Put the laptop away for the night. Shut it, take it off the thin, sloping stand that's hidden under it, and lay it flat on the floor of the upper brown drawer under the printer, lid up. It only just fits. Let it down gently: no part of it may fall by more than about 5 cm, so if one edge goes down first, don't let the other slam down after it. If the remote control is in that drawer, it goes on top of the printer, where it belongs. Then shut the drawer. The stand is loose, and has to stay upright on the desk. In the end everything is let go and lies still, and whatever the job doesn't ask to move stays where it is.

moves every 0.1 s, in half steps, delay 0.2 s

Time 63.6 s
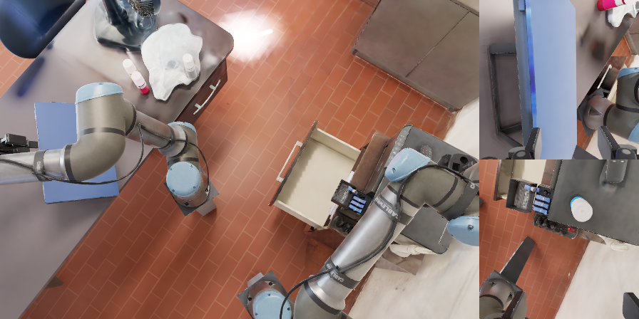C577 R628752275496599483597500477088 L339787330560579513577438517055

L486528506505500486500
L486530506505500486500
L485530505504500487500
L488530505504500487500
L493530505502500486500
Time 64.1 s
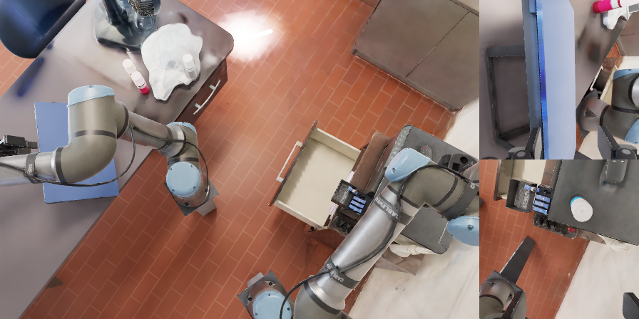C577 R628752275496599483597500477088 L337792331567573515571431516055

L499532507503500484500
L502532507503500481500
L503530505505500483500
L503526505503500484500
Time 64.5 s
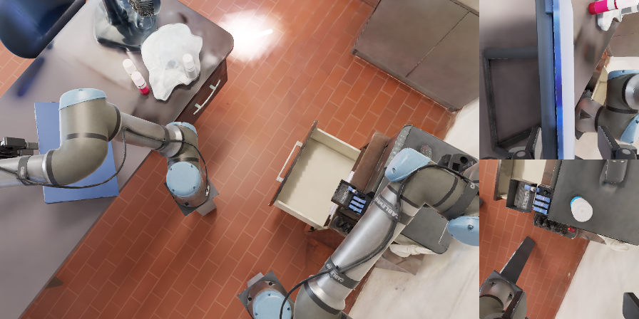C577 R628752275496599483597500477088 L336797332573566517564425514055

L509520505502500491500
L512518505
L516514503500500497500
L514510505
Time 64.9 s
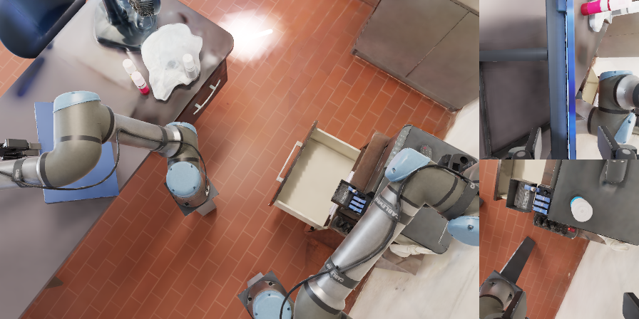C577 R628752275496599483597500477088 L337801332578560517559420513055

L513508504
L512508505
L510508504501500499500
L510506504
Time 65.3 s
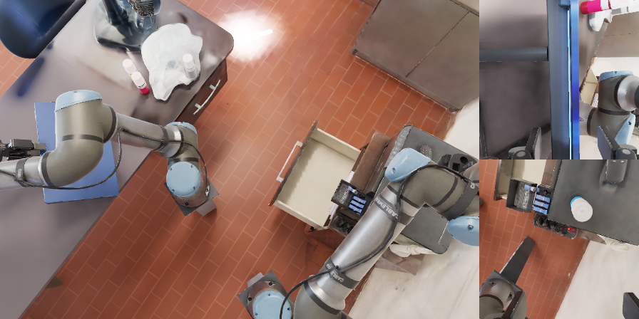C577 R628752275496599483597500477088 L340803333578559517558420513055

L509506502
L509506502
L507506501
L507504501
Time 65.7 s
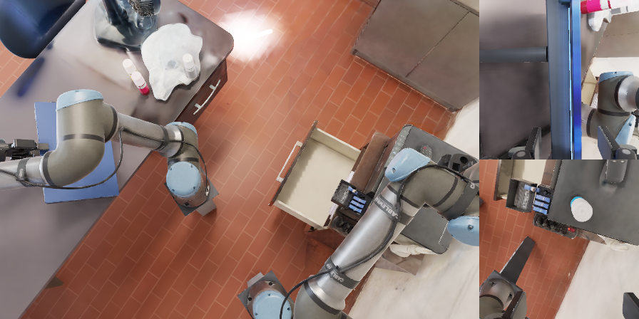C577 R628752275496599483597500477088 L341805333579559518557419513055

L506502502501500499500
L506502502
L504502501
L504506501
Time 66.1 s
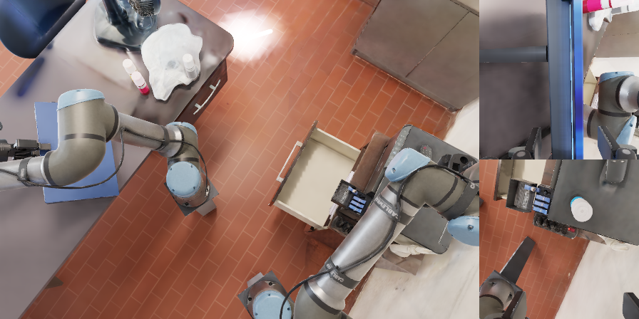C577 R628752275496599483597500477088 L342805334579558518557419512055

L504504501
L504502501
L504502501
L504502501499500499500
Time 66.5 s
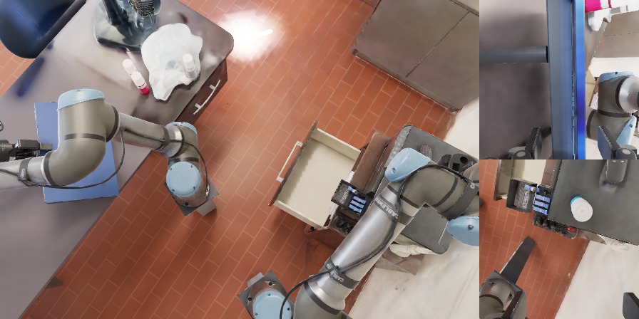C577 R628752275496599483597500477088 L343806334579558518557419512055

L504502501
L504502501
L504504501
L504504501
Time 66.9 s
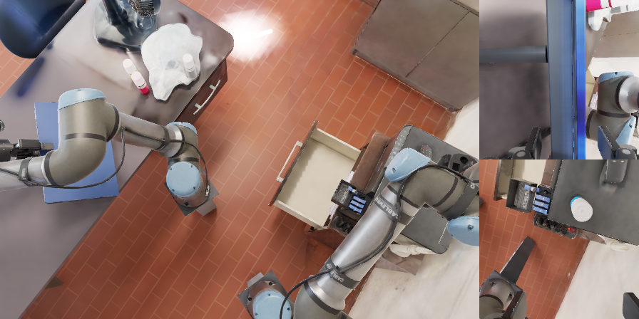C577 R628752275496599483597500477088 L344806334580558518556418513055

L504500501501500499460
L501500501501500499460
L501498501500500500460
L500500500500500500460
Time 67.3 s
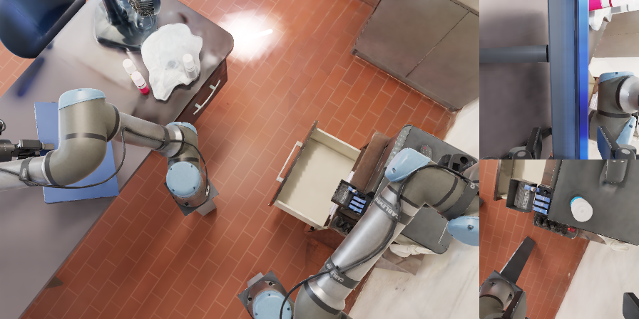C577 R628752275496599483597500477088 L344807334580557518556418512039

L500500500500500500474
L500500500500500500473
L500500500500500500473
hold
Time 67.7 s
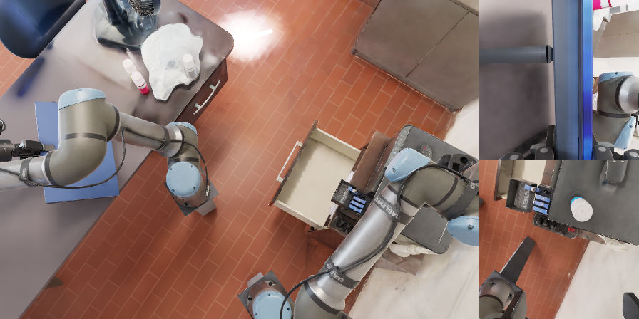C577 R628752275496599483597500477088 L344807334580557518556418512026

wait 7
L507488501
L513474504
L538438502500504503490
L559412499499508507490
L578390497499512510490
L578390497498512511490
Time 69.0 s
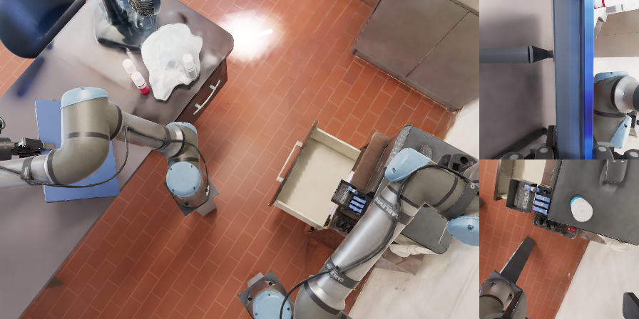C577 R628752275496599483597500477088 L349798334579559516558419511026

L578390497499512510490
L578390497498512509490
L579390498499512510490
L578390500498512511490
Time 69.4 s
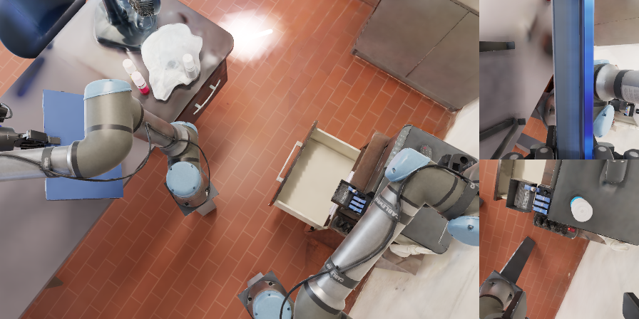C577 R628752275496599483597500477088 L363779333577564510563423507026

L583398512501514517490
L588406525501516520490
L593418543504518525490
L595426550506518527490
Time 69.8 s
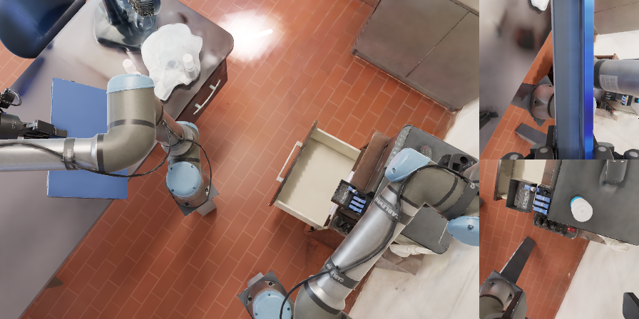C577 R628752275496599483597500477088 L378761335571571504571429502026

L597430557509518529490
L597432557509518529490
L595430558507518528490
L594430557506518529490
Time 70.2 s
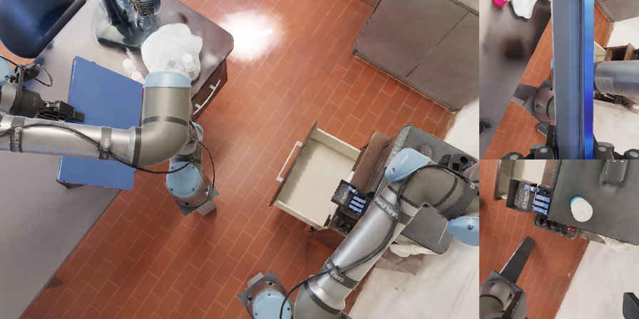C577 R628752275496599483597500477088 L395748345558582500581443490026

L595428558506518529490
L595430558507518531490
L594430560509518529490
L594430557507518528490
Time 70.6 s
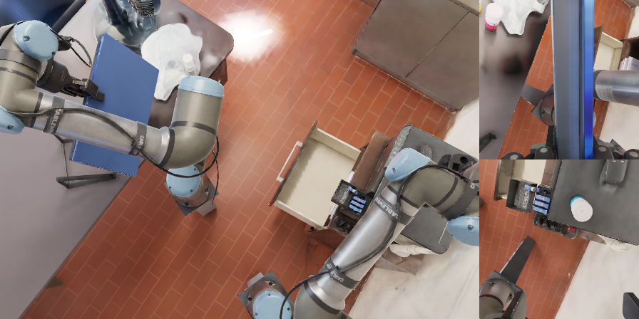C577 R628752275496599483597500477088 L412735355542591497588459479026

L593430558507520528490
L594430557506520529490
L594430560507518531490
L593428558507518531490
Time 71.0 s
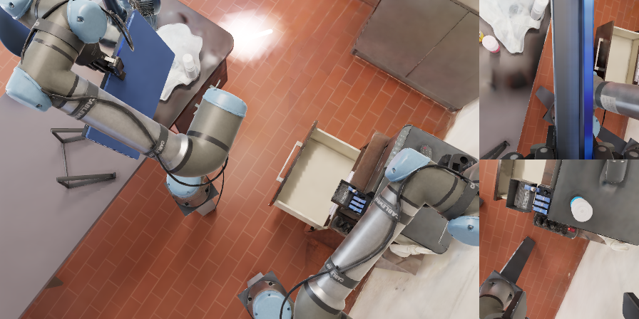C577 R628752275496599483597500477088 L429723366525597497591475466026

L591430560509518529490
L591430560509520529490
L591430560509518529490
L591428560509518529490
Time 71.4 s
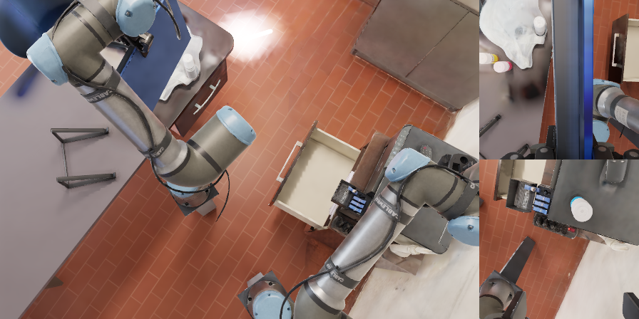C577 R628752275496599483597500477088 L446710376507600500589494455026

L558454541505512518490
L525480520503506508490
hold
hold
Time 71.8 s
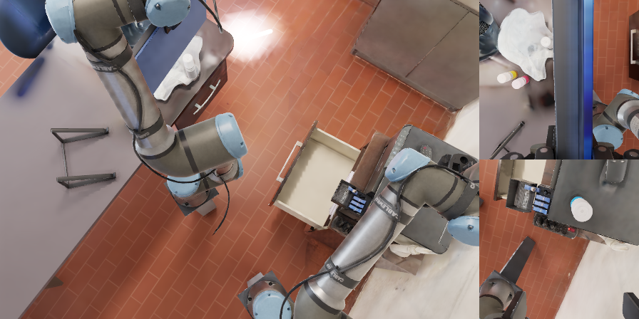C577 R628752275496599483597500477088 L457701383495600503585506448026

hold
hold
L500500506
L502510518501500499490
L507524544501500496490
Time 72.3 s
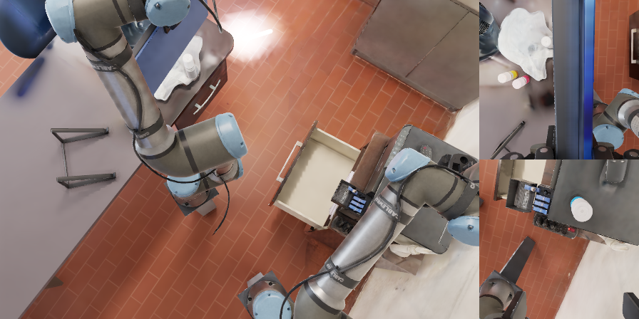C577 R628752275496599483597500477088 L457701384494600504585507448026

L512540567500500492490
L522554589501500490490
L529574606501502487490
L542592621501502484490
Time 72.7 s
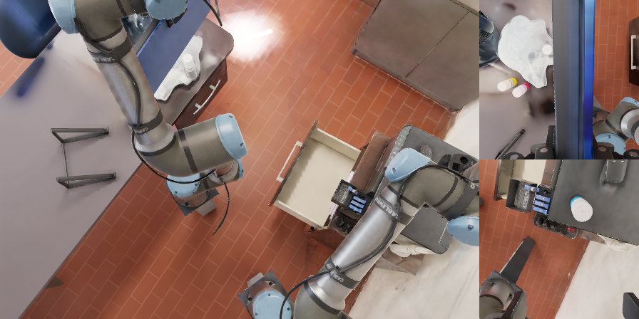C577 R628752275496599483597500477088 L459707394498600504585504448026

L553610627499502483490
L570630629499500480490
L584650625497502479490
L602668617496502478490
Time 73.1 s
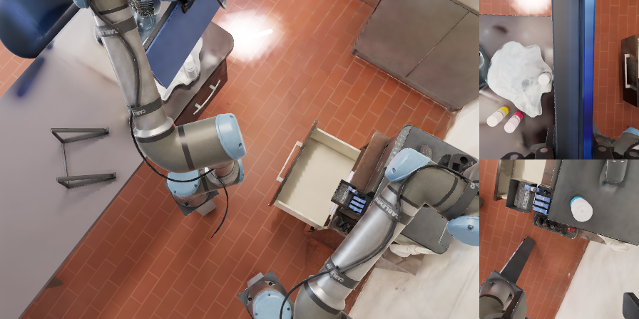C577 R628752275496599483597500477088 L468726416508600504585496447026

L618684602494502476490
L632700580493500478490
L642712554492500476490
L650720527489502477490
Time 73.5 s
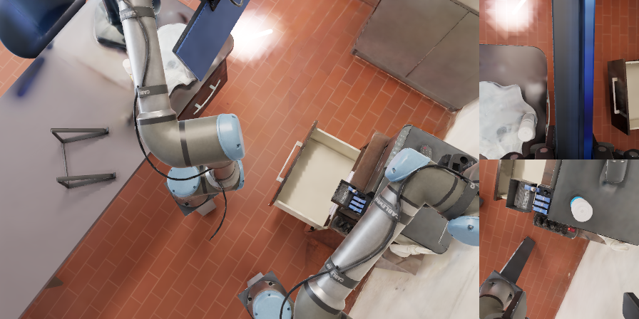C577 R628752275496599483597500477088 L487758435522598502583482447026

L656722497487502475490
L658722464486502477490
L652716432485500478490
L644708401485500478490
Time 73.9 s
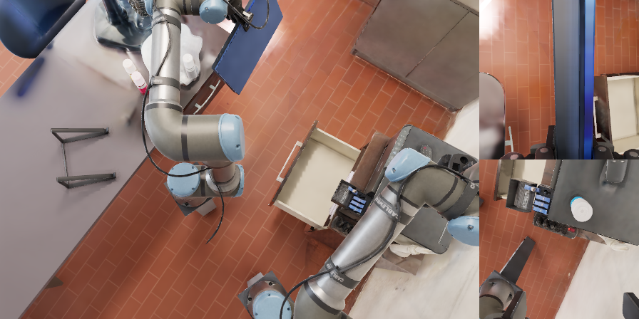C577 R628752275496599483597500477088 L515798436536593495579467448026

L633692378483500480490
L621678356482502481490
L606660342481502483490
L588640332481502483490
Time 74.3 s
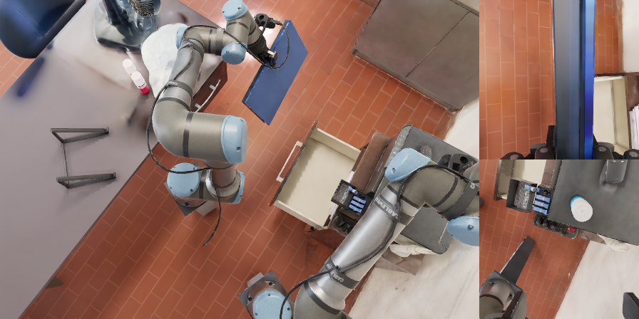C577 R628752275496599483597500477088 L539834416547587485574452452026

L572618329481500486490
L555598330482500487490
L542580339484502491490
L528564354484502491490
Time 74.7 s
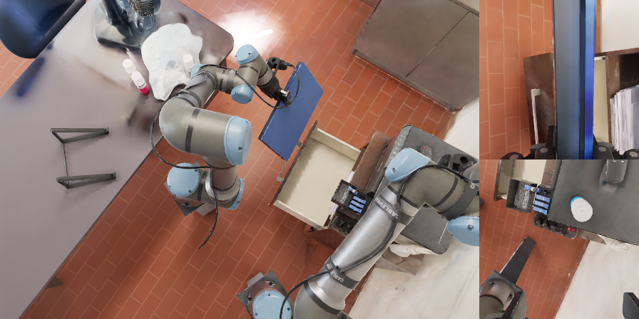C577 R628752275496599483597500477088 L552857386554581476569441458026

L521548374487502494490
L514534394490500494490
L510522420491500495490
L504512450493500496490
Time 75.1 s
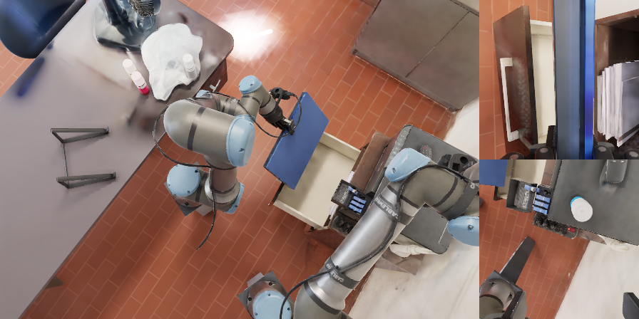C577 R628752275496599483597500477088 L556866363557576469566435462026

L503504479
L504500493
L503500497
L503500497
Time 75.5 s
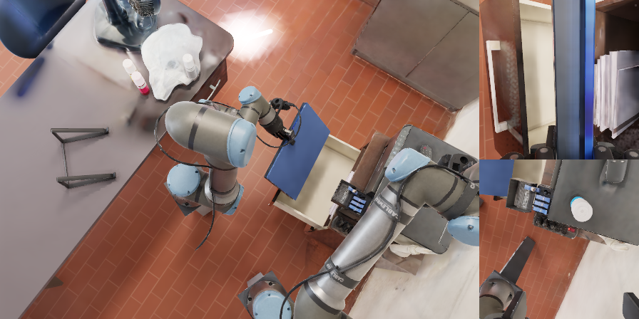C577 R628752275496599483597500477088 L557868357558575467565433464026

hold
hold
hold
hold
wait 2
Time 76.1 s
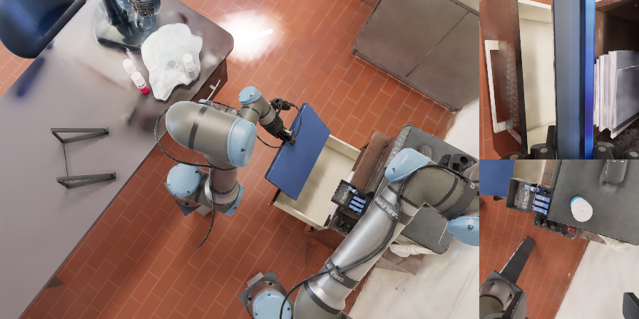C577 R628752275496599483597500477088 L557868356558574467565433464026

L507508495
L515518492
L519526488500500497490
L519526488
L518524489
L521524489499500499490
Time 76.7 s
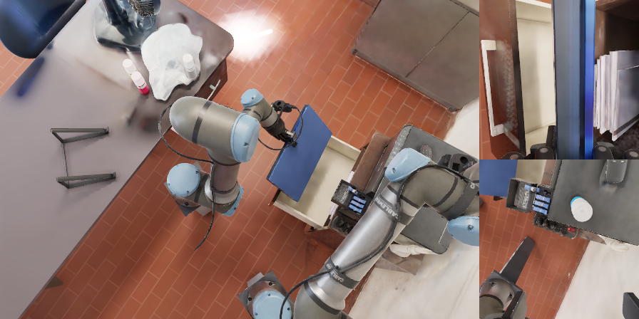C577 R628752275496599483597500477088 L560872355559573467564432464026

L519524490
L521524489498500496490
L514516494
L515518492
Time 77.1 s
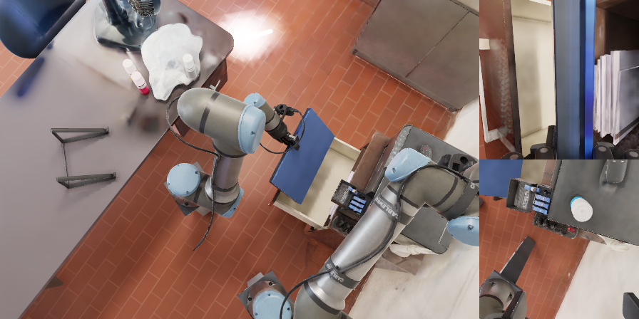C577 R628752275496599483597500477088 L563876353560573466563431464026

L514520491499500499490
L519526488
L519524490
L521524489499500499490
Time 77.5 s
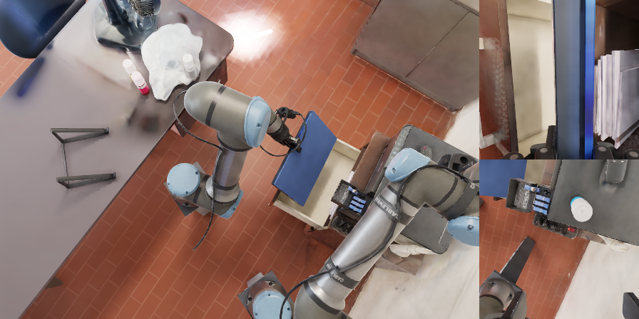C577 R628752275496599483597500477088 L565880351561571466562430465026

L521524489497500497490
L521524489
L519524490498500496490
L514516494
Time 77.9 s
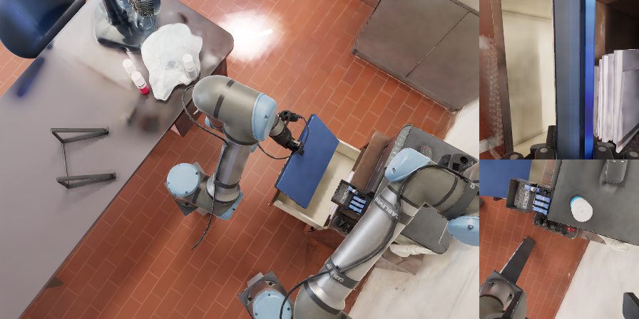C577 R628752275496599483597500477088 L569884349562570465561429466026

L512516492
L516518491
L521524489
L522524487499500499490
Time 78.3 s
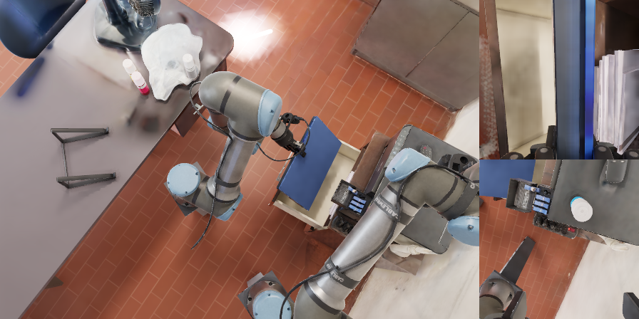C577 R628752275496599483597500477088 L572888348563569465561428466026

L521522489
L521524489498500496490
L522524490
L521524489
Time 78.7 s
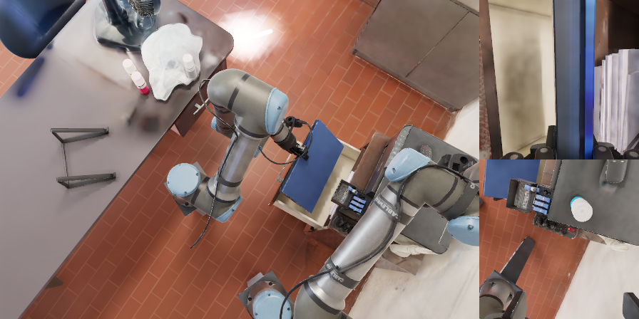C577 R628752275496599483597500477088 L575892346563569464560427466026

L514516491
L515516492
L518516492
L522522487499500499490
